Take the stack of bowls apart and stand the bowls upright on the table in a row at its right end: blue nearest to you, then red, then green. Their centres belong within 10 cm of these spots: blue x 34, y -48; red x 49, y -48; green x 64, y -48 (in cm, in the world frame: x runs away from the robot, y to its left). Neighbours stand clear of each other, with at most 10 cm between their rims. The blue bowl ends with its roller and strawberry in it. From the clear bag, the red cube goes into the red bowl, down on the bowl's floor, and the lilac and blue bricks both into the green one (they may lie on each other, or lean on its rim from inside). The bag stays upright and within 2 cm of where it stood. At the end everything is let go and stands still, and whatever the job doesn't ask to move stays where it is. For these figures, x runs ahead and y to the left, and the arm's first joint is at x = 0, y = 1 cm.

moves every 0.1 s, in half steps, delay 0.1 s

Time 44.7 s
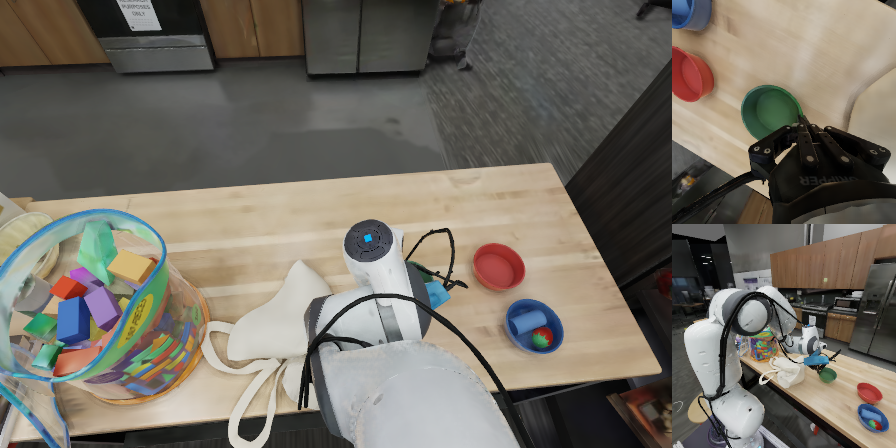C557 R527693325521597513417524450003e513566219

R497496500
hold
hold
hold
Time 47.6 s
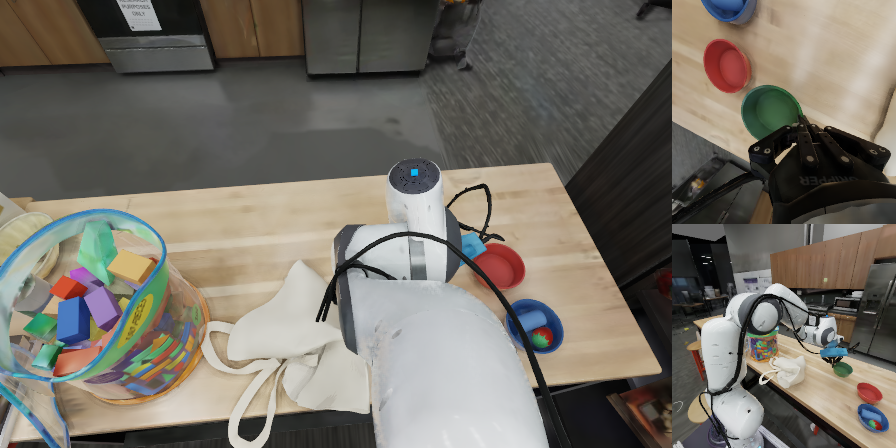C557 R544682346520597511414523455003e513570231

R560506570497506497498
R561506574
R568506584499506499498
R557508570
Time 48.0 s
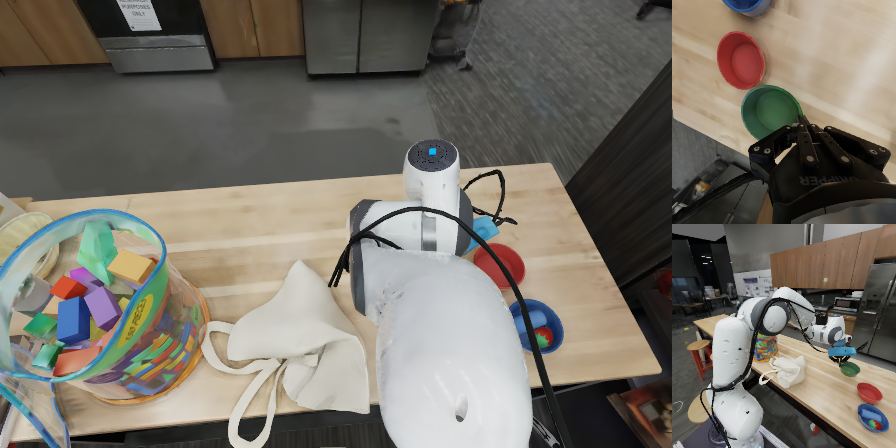C557 R553681355521597511413523457003e514576240

R560510573
R563510576499504499498
R568508584499506499498
R557508570
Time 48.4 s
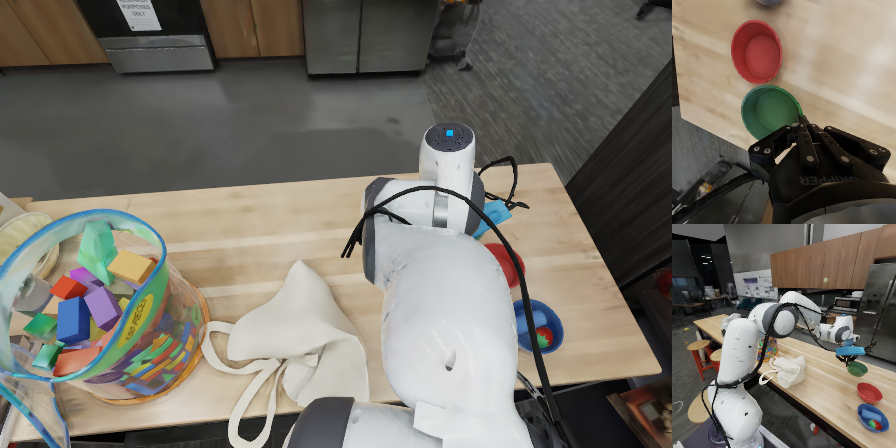C557 R560681363521597510412523458003e515581247

R558514574
R560520579500506500498
R560520579500506500498
R550544566
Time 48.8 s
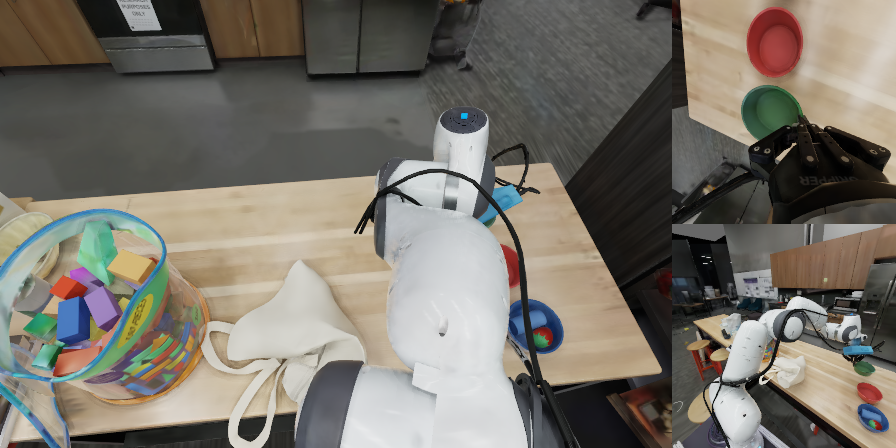C557 R567682371522597509411524460003e517588255

R536562549
R522564534
R515562524
R512550521
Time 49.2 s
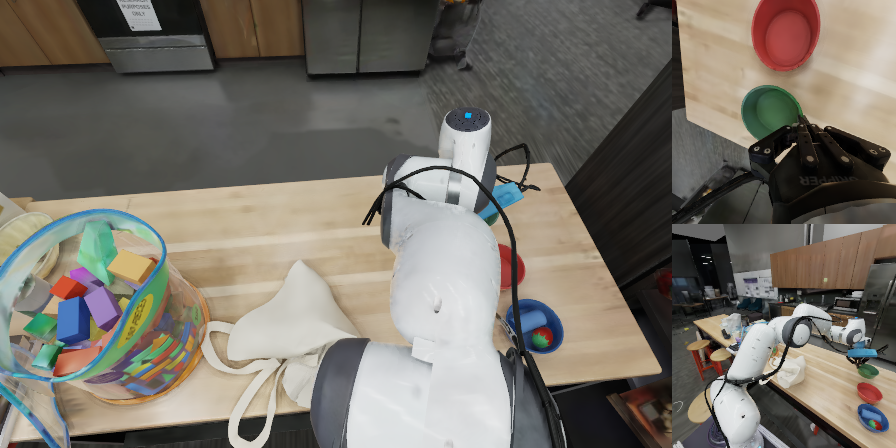C557 R571691375522597507411523460003e519595261

R511542520
R511536517
R511530517506502500498
R510528516506502500498
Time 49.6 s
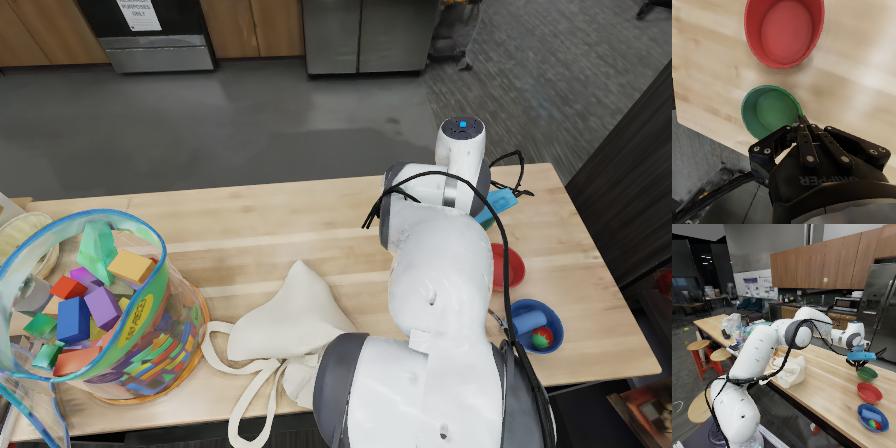C557 R571695376523597507411523460003e519597263

R510528516506502503498
R510528516506502503498
R511528514506502503498
R511522514506502500498
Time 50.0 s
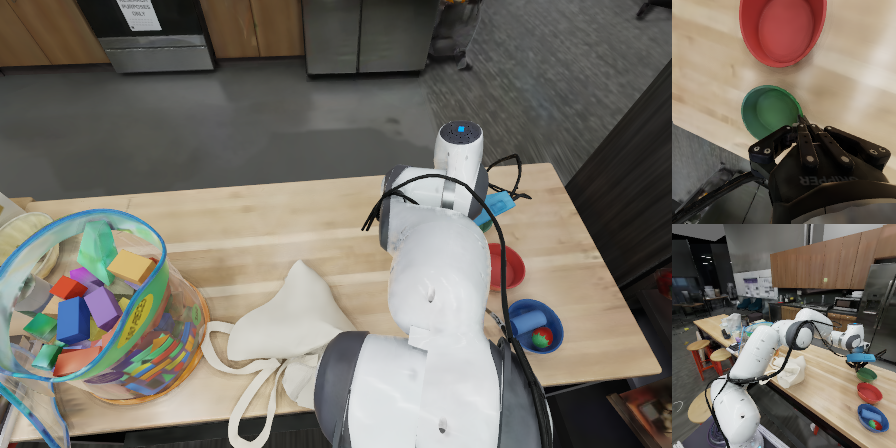C557 R571698376522597507411523460003e520598264

R510516513
R508512514
R508512511
R508512511
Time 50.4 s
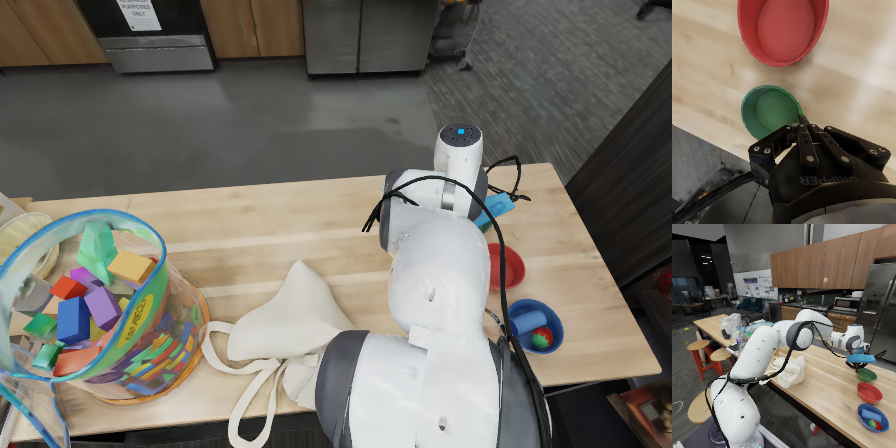C557 R571698376522597507411523460003e520598264

R508512511
R508510509
R507510507
R506508503
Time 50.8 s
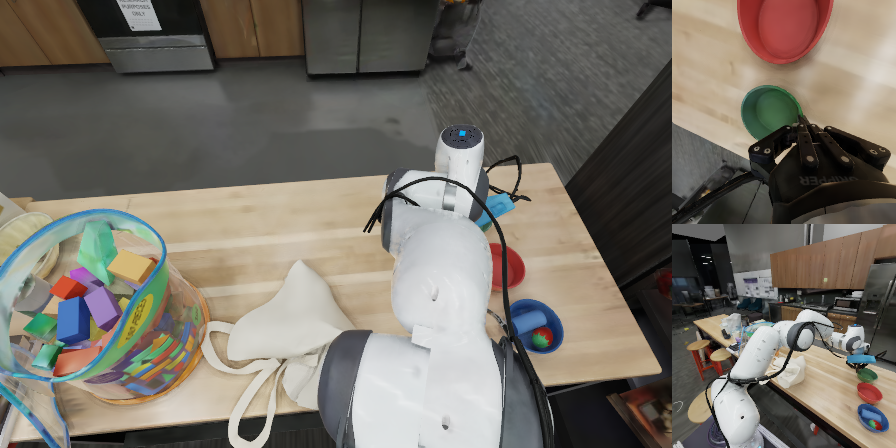C557 R572699378522597509411524461003e521599264

R504508501
R501508499
R501508499
R501508499
R501508499499502499540
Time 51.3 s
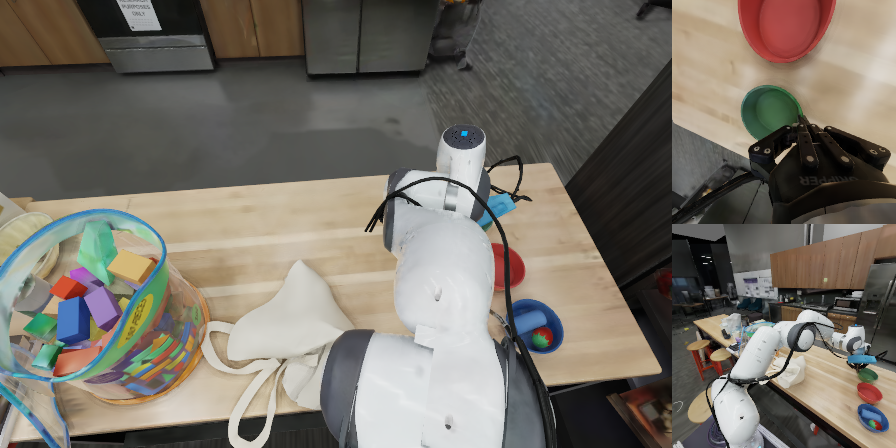C557 R572699378522597510411524461003e521599264

R501506499499502499540
R501506499499502499539
R501496501500502500530
R501486504501500499522
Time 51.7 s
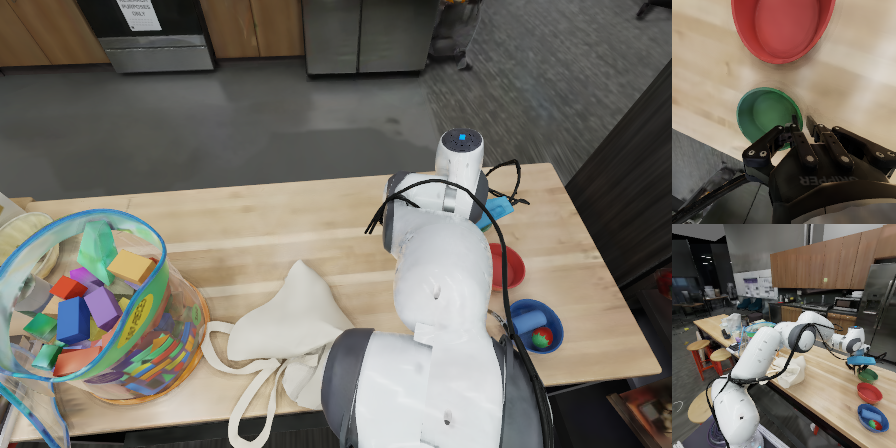C557 R572702377522597508411523461032e521600265

R500482503501500499513
R500486500
R499492496
R499496493
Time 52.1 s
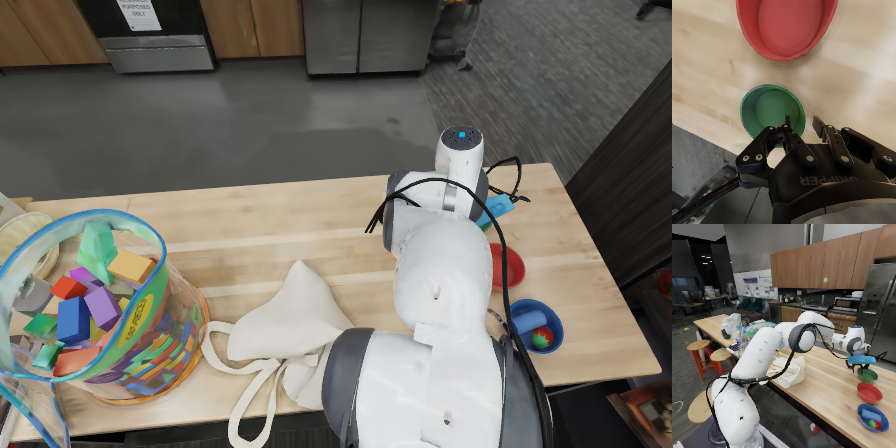C557 R572700379522597509411524462045e521600265

R497496491
R497496491
R497496491
R497496491
R497498491
R490470487
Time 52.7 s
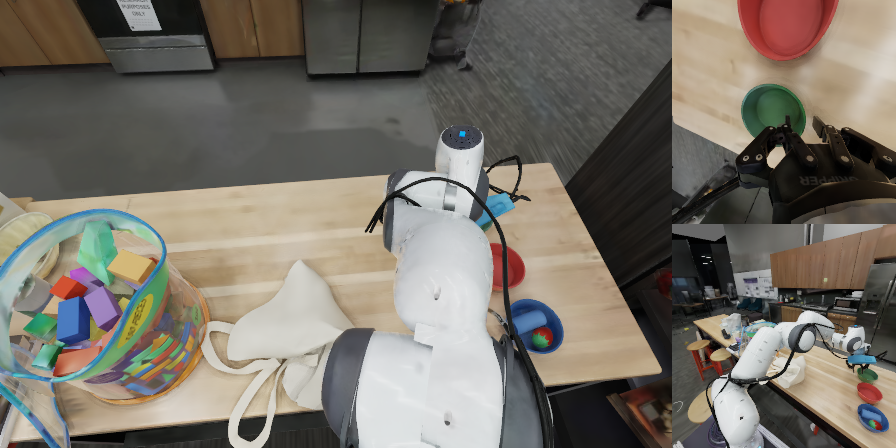C557 R572700379522597509411524462045e521599264

R483442486
R478416486
R472402485
R479428487
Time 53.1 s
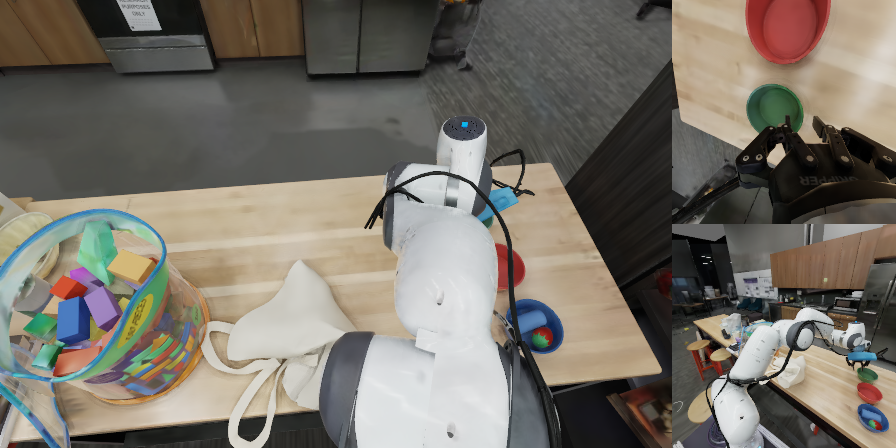C557 R571690378522597509411524462045e521596262

R486462488
R494492491
R497510494
R500512497
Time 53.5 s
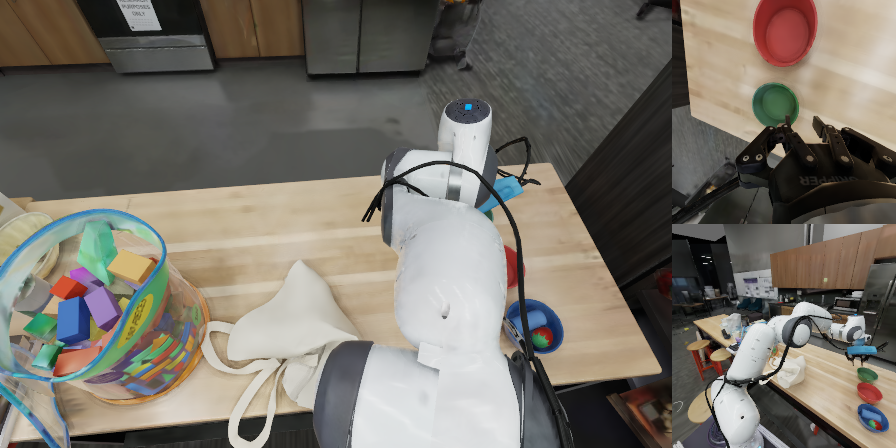C557 R569685376522597509411523462045e520592259

R499508501
R500504503
R501502504
R504500504
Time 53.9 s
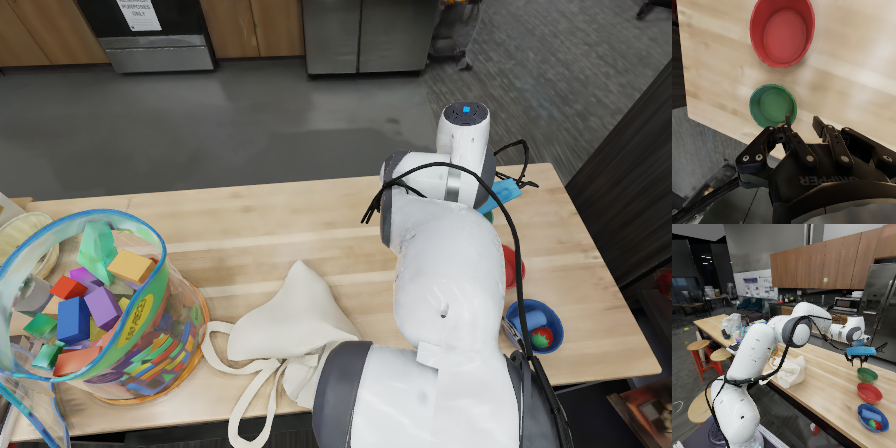C557 R568685376522597508411523461045e520592259

R504502504
R504502504
R503502506
R501502504
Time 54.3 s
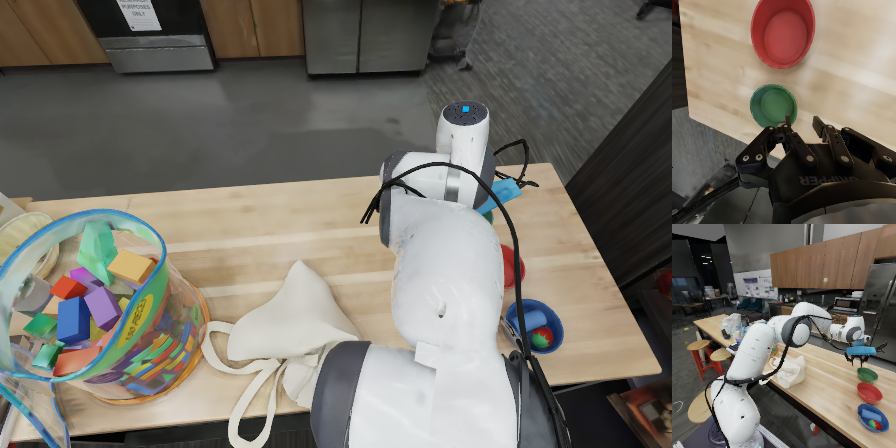C557 R569685376522597508411524462045e519592259

R501504504
R500502506
R500502506
R501500504
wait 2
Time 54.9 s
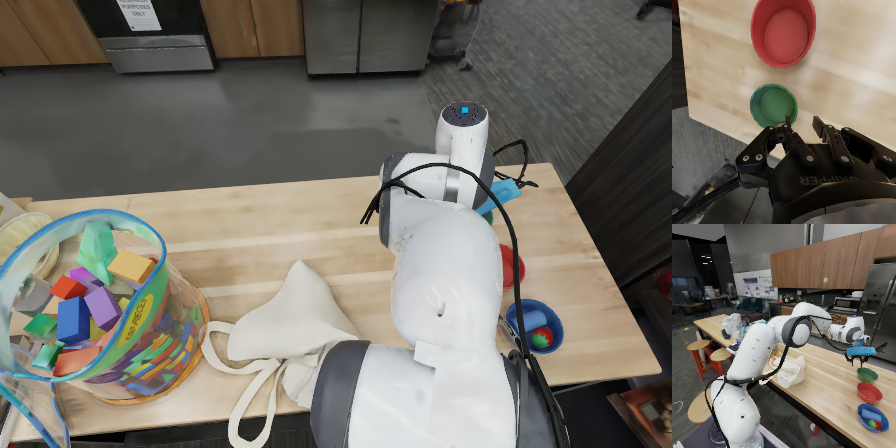C557 R569685376522597509411524462045e518593260

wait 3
R477494508e494500500
R418476522503498506500e479492495
R324452537504496510500e452482488
R215420540505494514500e427470476
R258430521503496514500e441470474
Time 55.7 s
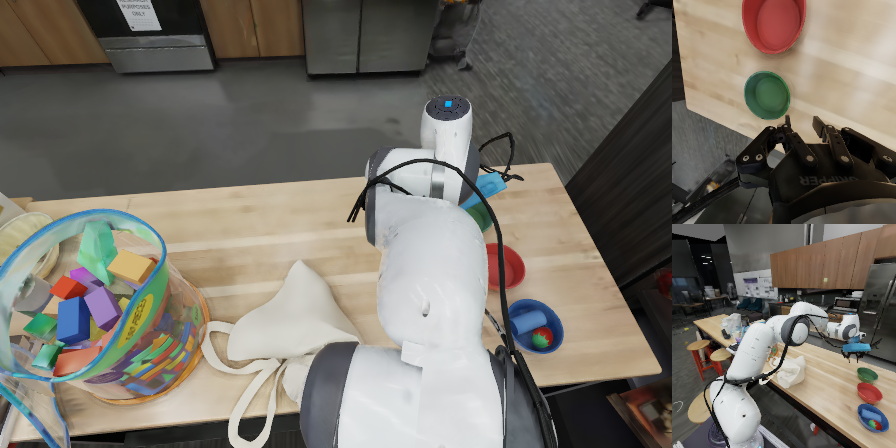C557 R551681383521597513411524461045e514592259

R199404497503496517500e428458458
R307428479498498513500e458464463
R229402454498496516500e444456448
R308426455497498511500e462466458
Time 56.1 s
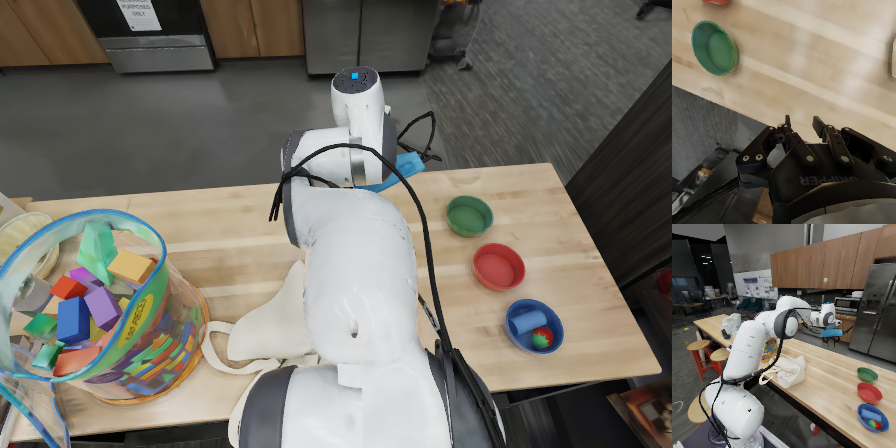C557 R510670385513598516411519459045e503588255

R213396420497494514500e444456440
R296420428496496510500e462466453
R214390382496492513500e449458433
R305418403496496507500e468466447
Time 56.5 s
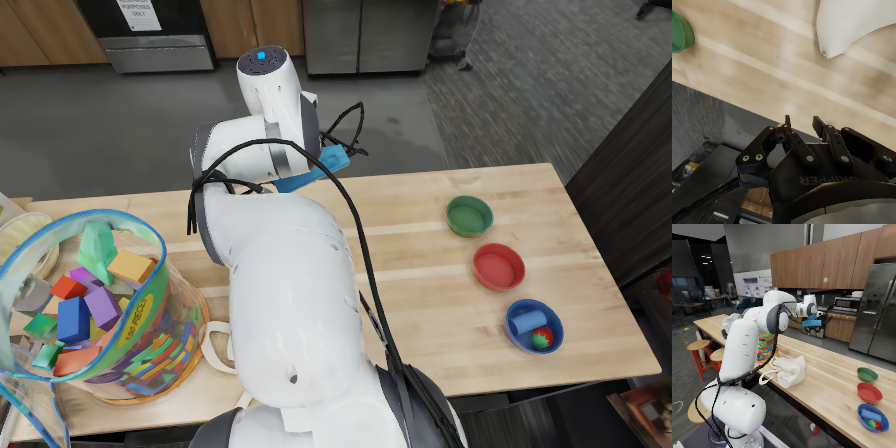C557 R470657377506598517411513457045e495584249

R239390349496494510500e459460429
R325418380494496506500e475468446
R275394326494492508500e470462426
R353422366494494506500e482470445
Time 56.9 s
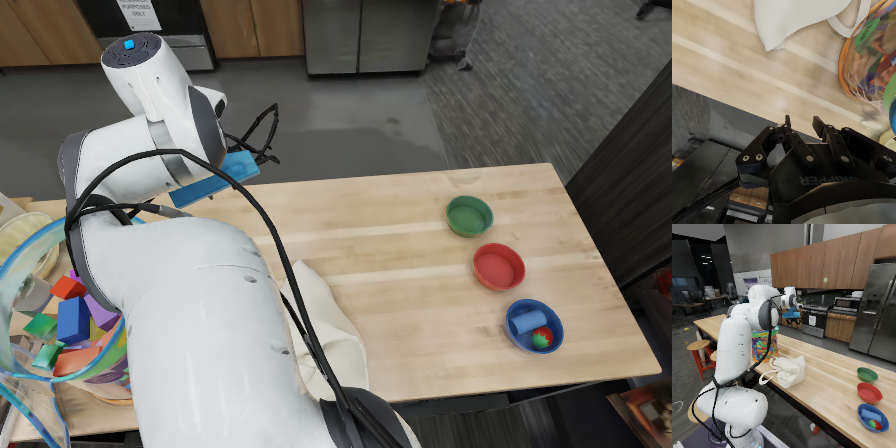C557 R429642356499599517412507454045e487579239

R316402316494492506500e481466429
R308390280493492507500e484464421
R358412320494494503500e491472439
R372412312494494503500e497472436
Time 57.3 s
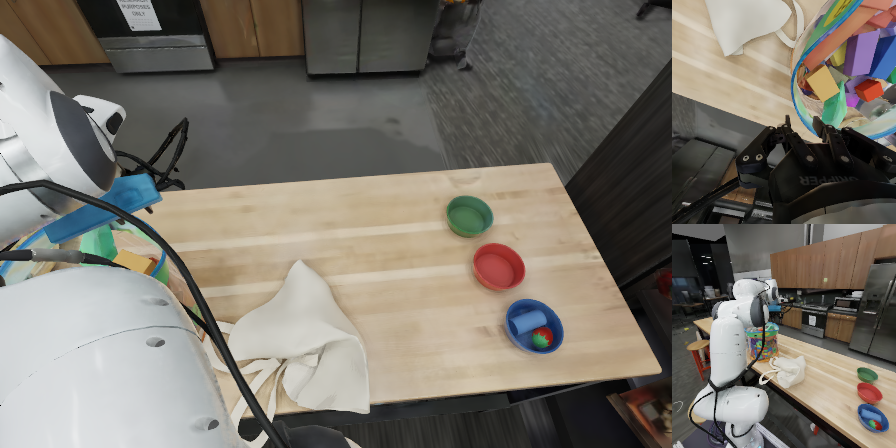C557 R402629332493599515413502451045e484576232

R410426336494496500500e502476445
R440444369494496500500e503482458
R471464413e506486472
R498482455
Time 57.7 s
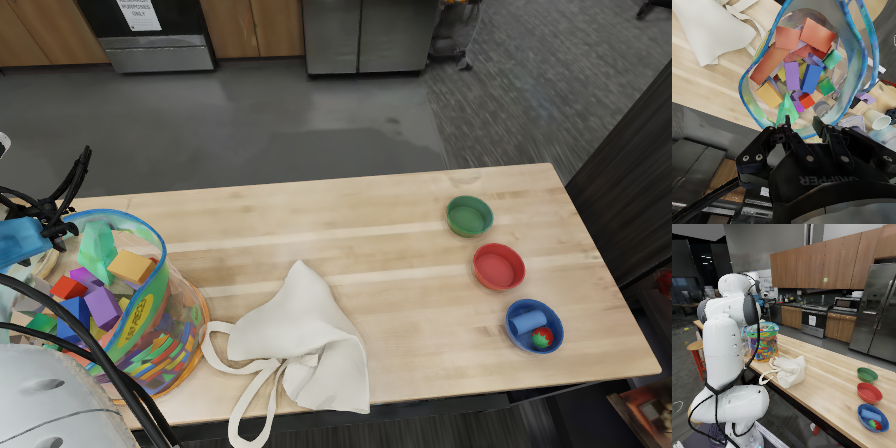C557 R387620312491599514414499449045e482574225

R514492480
R519498488
R517498486
R517496486
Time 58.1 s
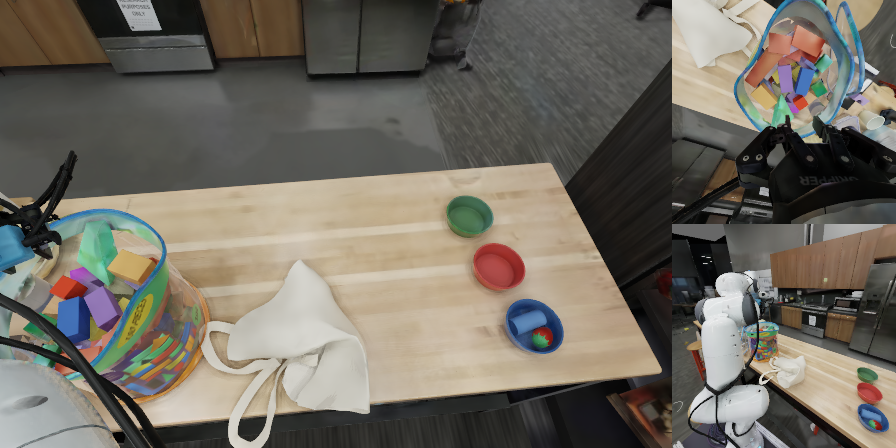C557 R387620311491599513414499449045e483573224

R513496487
R510494490
R506496492
R503498494
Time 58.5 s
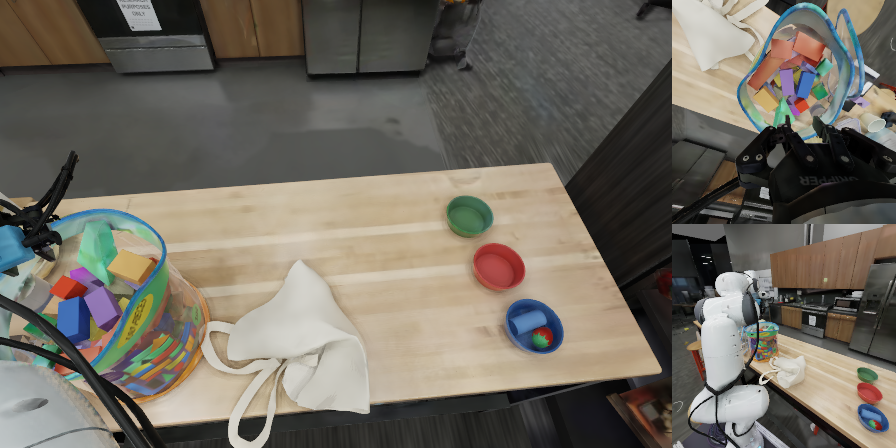C557 R389619310492599513414500449045e483573224

R503502497
R501504499
R501504499
hold
